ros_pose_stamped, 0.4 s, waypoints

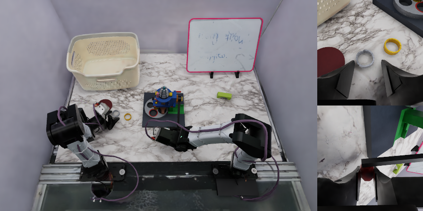R 193 -76 40, 64 -1 -77, 77 -5 64, 24. L 294 280 24, 69 -67 -27, -69 -72 2, 57. Camera -168 55 940, 49 -1 -87, -1 -100 1
right_pose: {position: {x: 0.1932, y: -0.0763, z: 0.0401}, orientation: {x: 0.682, y: 0.648, z: 0.243, w: 0.236}}
right_gripper: {position: 0.0238}
left_pose: {position: {x: 0.2945, y: 0.2800, z: 0.0236}, orientation: {x: 0.743, y: -0.290, z: 0.557, w: 0.232}}
left_gripper: {position: 0.0565}

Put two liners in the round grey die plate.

right_pose: {position: {x: 0.1935, y: -0.0789, z: 0.0401}, orientation: {x: 0.676, y: 0.653, z: 0.238, w: 0.244}}
right_gripper: {position: 0.0000}
left_pose: {position: {x: 0.3056, y: 0.2778, z: 0.0215}, orientation: {x: 0.740, y: -0.291, z: 0.564, w: 0.223}}
